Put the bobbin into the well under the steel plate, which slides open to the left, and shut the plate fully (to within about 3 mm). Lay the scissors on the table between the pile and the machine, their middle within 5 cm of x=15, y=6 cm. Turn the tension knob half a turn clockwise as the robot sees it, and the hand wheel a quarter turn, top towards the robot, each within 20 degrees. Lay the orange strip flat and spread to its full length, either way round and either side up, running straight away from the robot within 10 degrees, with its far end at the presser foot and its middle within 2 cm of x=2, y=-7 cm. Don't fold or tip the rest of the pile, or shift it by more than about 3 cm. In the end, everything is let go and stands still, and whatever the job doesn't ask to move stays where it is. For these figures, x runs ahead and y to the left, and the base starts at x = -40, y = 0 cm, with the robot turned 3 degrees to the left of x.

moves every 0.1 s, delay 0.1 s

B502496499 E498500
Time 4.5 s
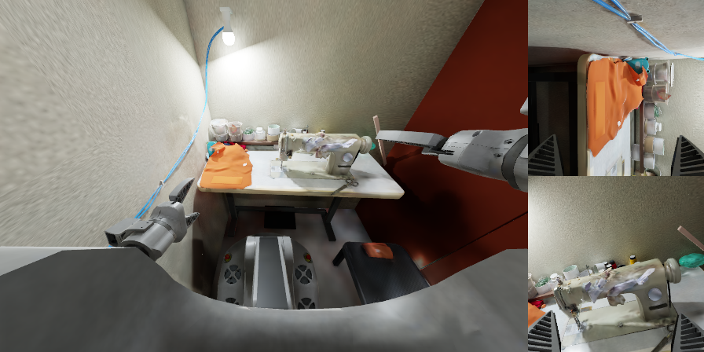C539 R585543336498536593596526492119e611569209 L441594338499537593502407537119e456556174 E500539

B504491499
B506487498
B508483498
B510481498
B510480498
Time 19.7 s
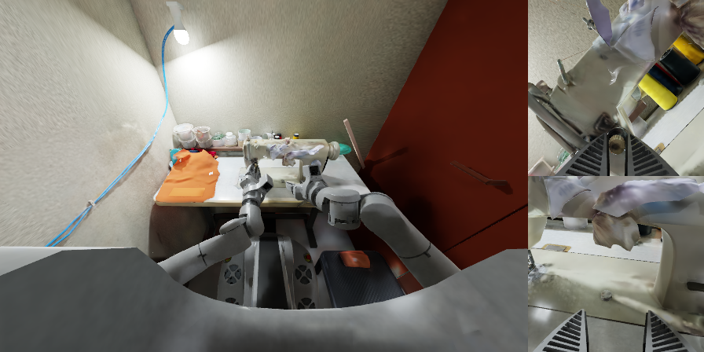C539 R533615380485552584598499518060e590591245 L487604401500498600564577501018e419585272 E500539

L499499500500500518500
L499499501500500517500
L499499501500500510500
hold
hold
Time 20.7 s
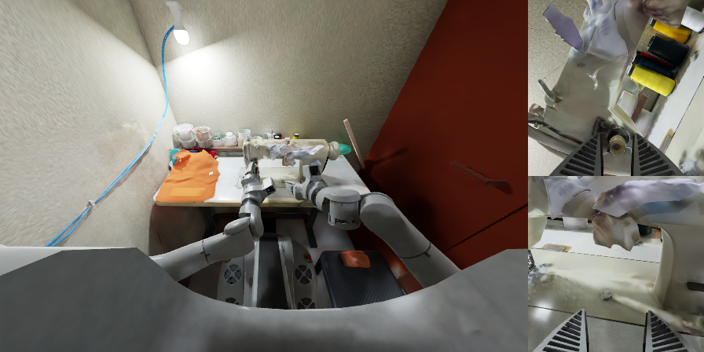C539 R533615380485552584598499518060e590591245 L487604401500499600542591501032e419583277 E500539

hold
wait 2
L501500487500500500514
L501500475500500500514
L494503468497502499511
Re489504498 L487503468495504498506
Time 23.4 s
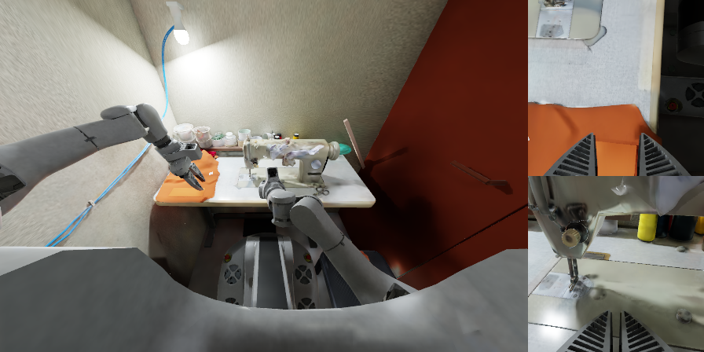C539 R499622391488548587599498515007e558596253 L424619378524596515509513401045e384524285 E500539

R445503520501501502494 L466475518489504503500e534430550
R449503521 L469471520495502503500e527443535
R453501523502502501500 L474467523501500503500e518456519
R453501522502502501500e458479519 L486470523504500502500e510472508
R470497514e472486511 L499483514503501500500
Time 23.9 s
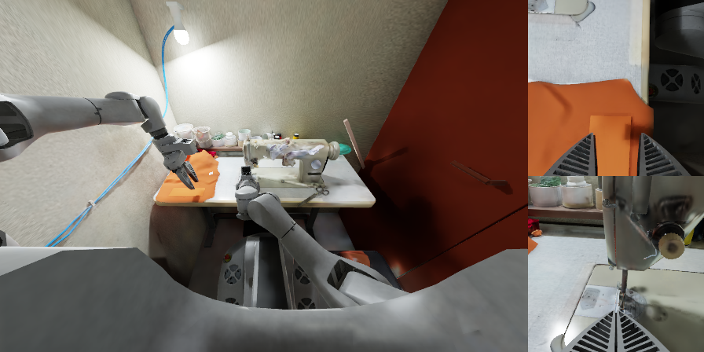C539 R475627401491547588599498512000e538591261 L415616380522598500505499400045e393506300 E500539

R486494505 L502496505
R499495503
R500496503
R500496503 L502501499
R500496503
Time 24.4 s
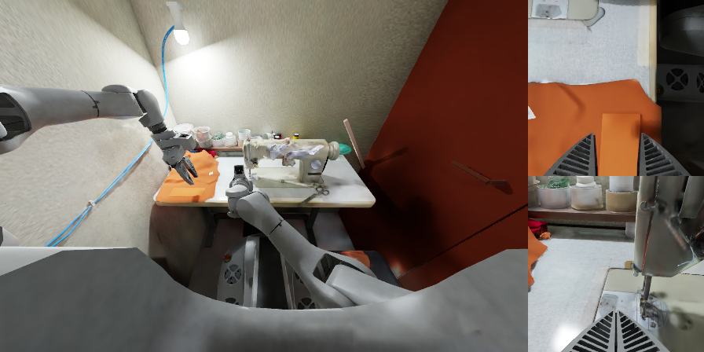C539 R469627402490547588599499512000e532588263 L415614382522598502504501400045e394504300 E500539

R500497502
R500498502
R500498501
hold
hold
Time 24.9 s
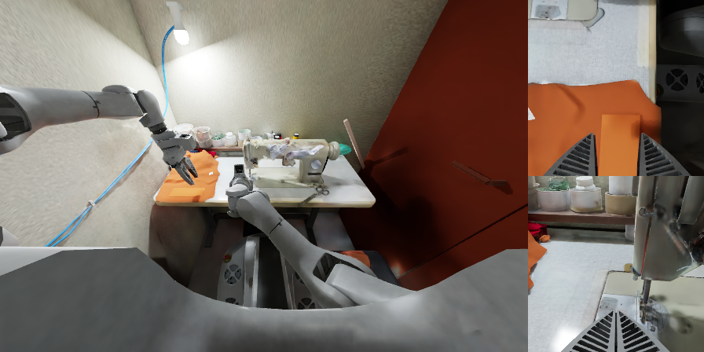C539 R469626403490546588599499511000e532588264 L415614382522597502504501400045e394504300 E500539

hold
R500505508500500500506
R501510515
R502511518
R501511519
R501506512
R500501504
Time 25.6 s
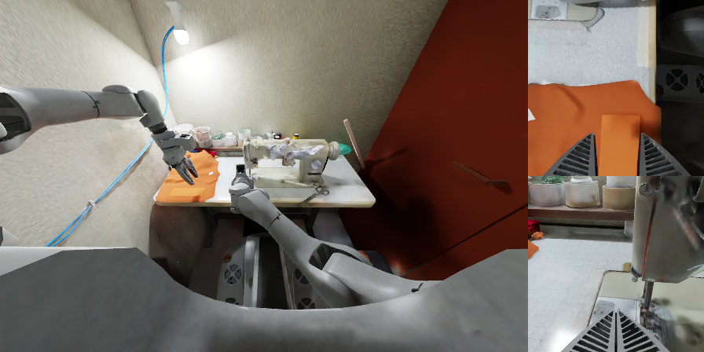C539 R470631410490546588599499511000e531586268 L416614382522597502504501400045e394504300 E500539

R499503500
R500506500
R500506500
R500506500
R499504499
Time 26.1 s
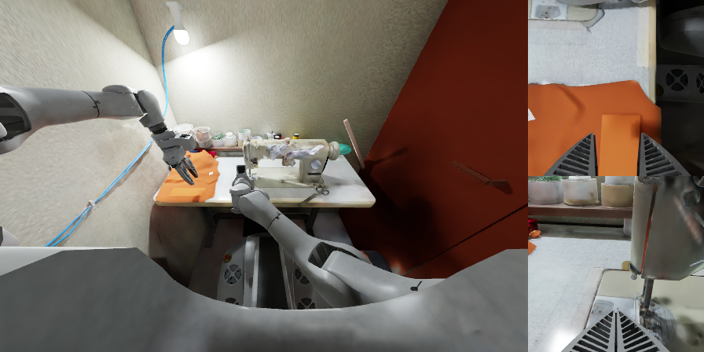C539 R470632411490546588599499511000e531585269 L416614382522597502504501400045e394504300 E500539

R499502499
R499502499
R499502499
R499502499
R499502499
R499502499
R499502499
R499502498
R499502498
R499502499
R499502499
R499502499
R496501499
R492501499
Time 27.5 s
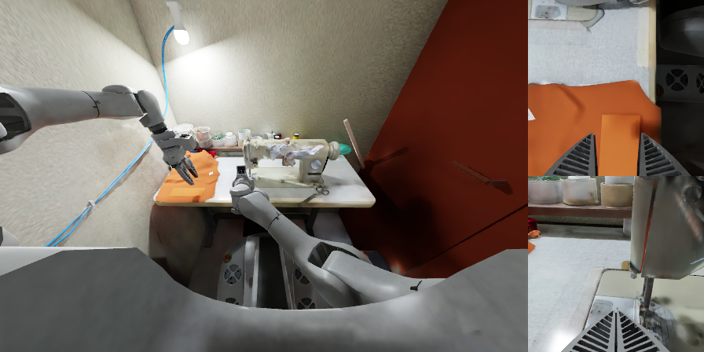C539 R470633411490546588599499511000e530585269 L416614382522597502504501400045e394504300 E500539

R491501499
R490501499
R490501499
R490501499
R490501499e498496507
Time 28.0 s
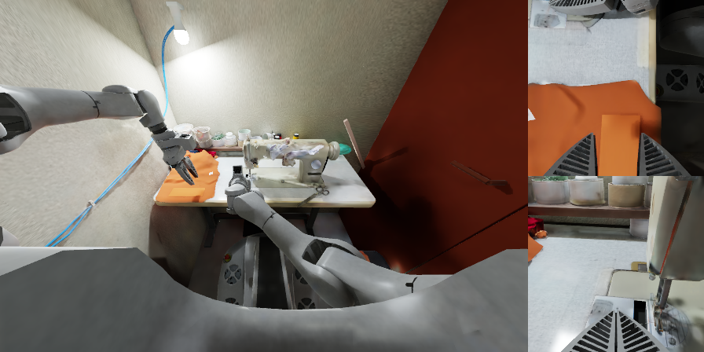C539 R465633411490546588599499511000e528583270 L416614382522597502504501400045e394504300 E500539

R490501499e499496508
R493501501
R494501501
R492501500
R492501499
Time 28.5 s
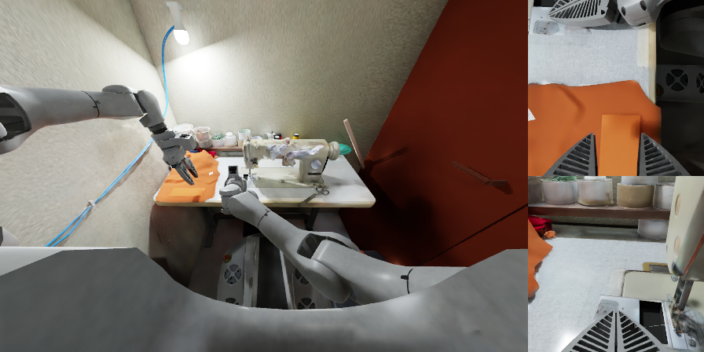C539 R461633411490546588599499512000e526581272 L416614382522597502504501400045e394504300 E500539

R495501499
R498501499
hold
hold
R496502499
R493502499
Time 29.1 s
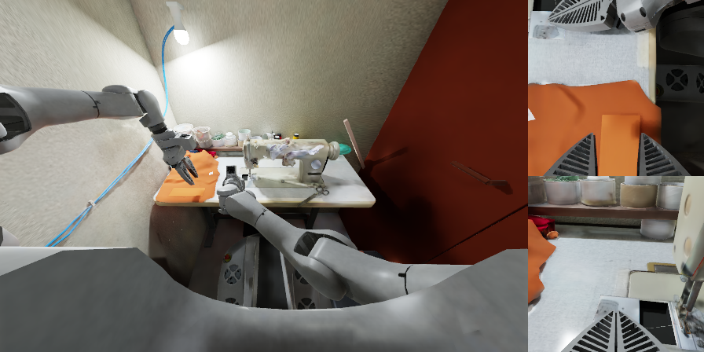C539 R459633411490546588599499511000e524580273 L416614382522597502504501400045e394504300 E500539

R495502499
R497502499
R498502499
R499502499
R499502499
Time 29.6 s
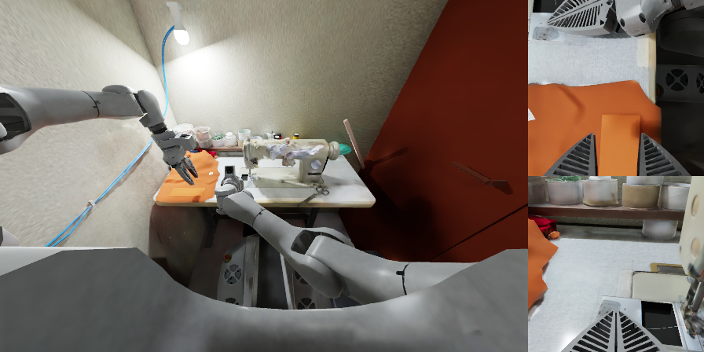C539 R458633411491546588599499511000e523579273 L416614382522597502504501400045e394504300 E500539

R499502499
R499502499
R499501499
R499501499
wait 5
R500498499
R500495500
R501492501
R503491501
R513487490500501500521
R523485478500501500521
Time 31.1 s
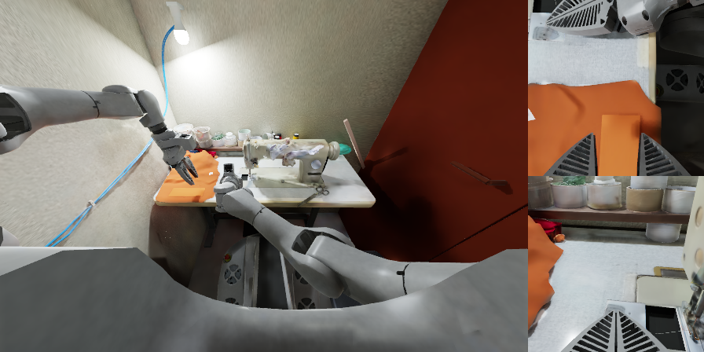C539 R457629410489546588599500512004e525580272 L416614382522597502504501400045e394504300 E500539

R533489475500501499521e529525477
R538492476500501499511e530523476
R549493482500501499513
R558496486500502500509
R564497490500502499508
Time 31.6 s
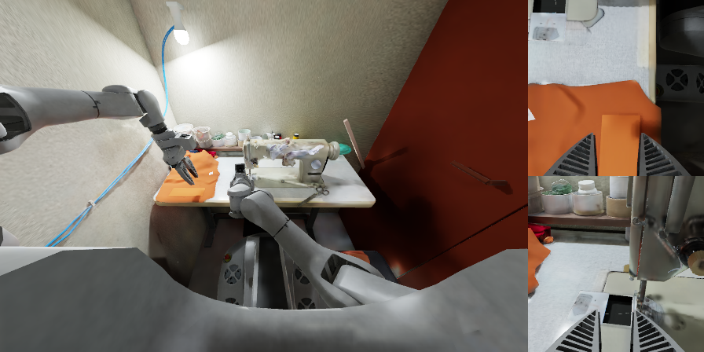C539 R473623399489546588599500512034e538590262 L416614382522597502504501400045e394504300 E500539

R564499492e531513474
R563500497e529510477
R560504497
R558505503
R557505507
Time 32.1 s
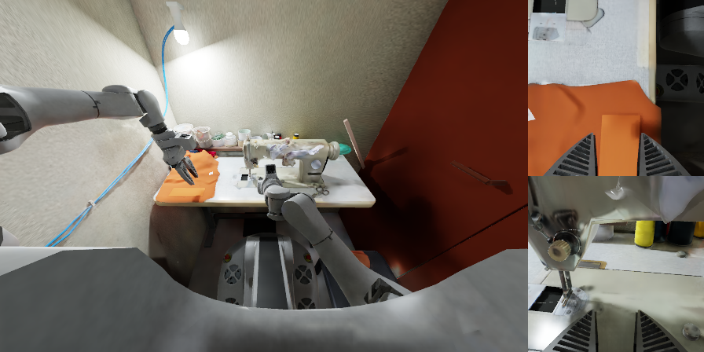C539 R502623398490547588599500512039e554596254 L416614382522597502504501400045e394504300 E500539

R556506509
R556506510
R535502507
R514498503
R504497501
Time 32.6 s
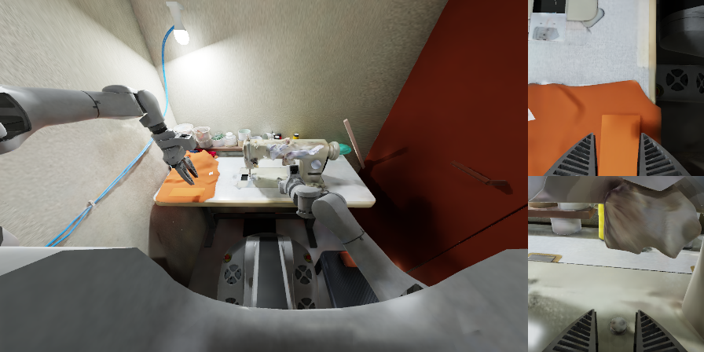C539 R523626401490548587599499512039e567596253 L416614382522597502504501400045e394504300 E500539

R504496502
R504496502
R504497502
R504498501
R503499501
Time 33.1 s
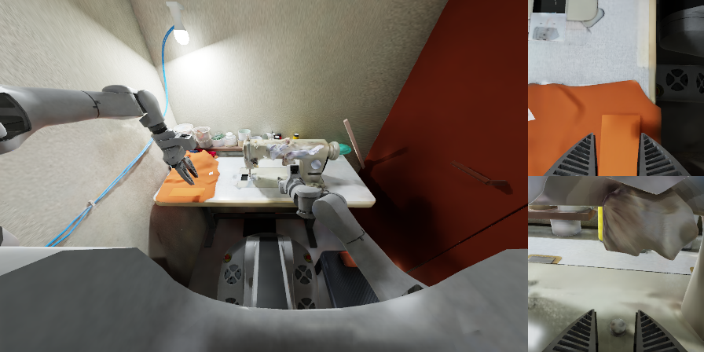C539 R523626401490547588599499512039e567596253 L416614382522597502504501400045e394504300 E500539

R502499501
R502500501
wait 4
R501504504
R500508508
R498509510
R495507509
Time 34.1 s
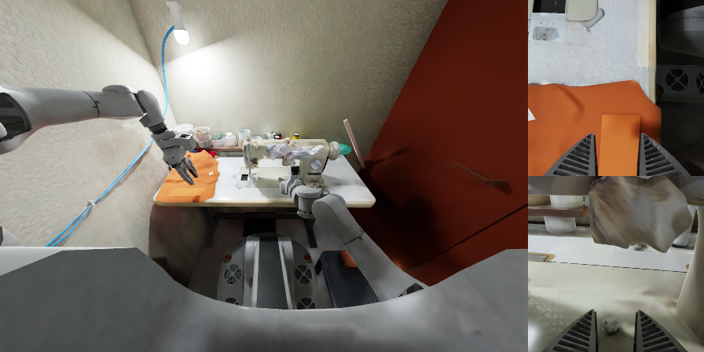C539 R525628403492547588599499510039e567596253 L416614382522597502504501400045e394504300 E500539

R494506506
R494505505
R494505504
R493504504
R493502502501499501495
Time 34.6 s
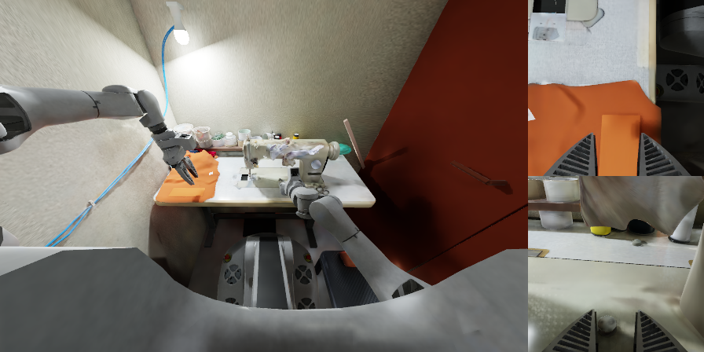C539 R526632406492547588599498510039e567596255 L416614382522597502504501400045e394504300 E500539

R493500500501499501495
R494500499500499500492
R494502498499499500492
R495502498499499500492
R495501498500499500492
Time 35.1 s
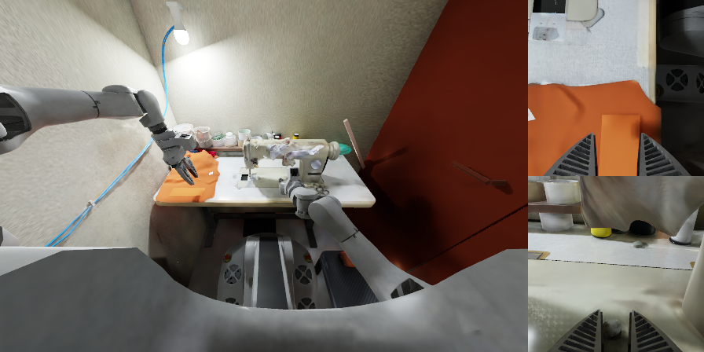C539 R525632406492546588599499510026e567596255 L416614382522597502504501400045e394504300 E500539

R495500499500499500492
R498499500500500500492
R499500500500500500492
R499500500500500500495
R499500500500500500495
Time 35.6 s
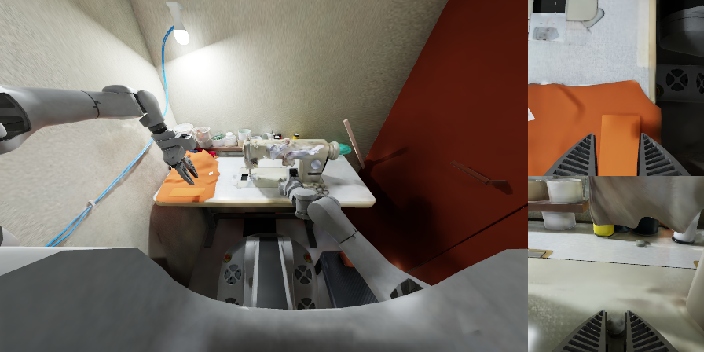C539 R524633406491546588599499511018e567596255 L416614382522597502504501400045e394504300 E500539

R500500501500500500506
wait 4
R499492497
R497485494
R489483491
R483487489
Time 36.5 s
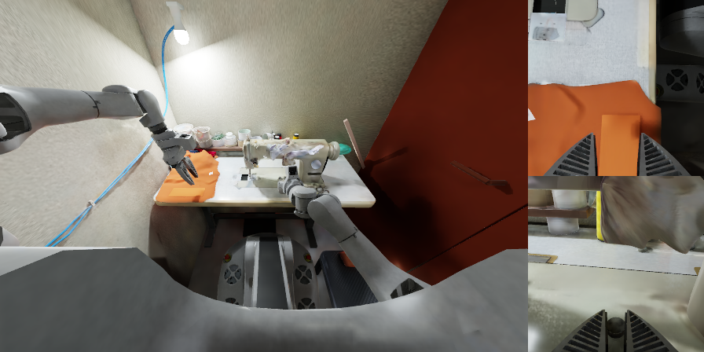C539 R523628405491546588599498511018e565596255 L416614382522597502504501400045e394504300 E500539

R466491485
R456493483
R452494487
R451494492
R450498498
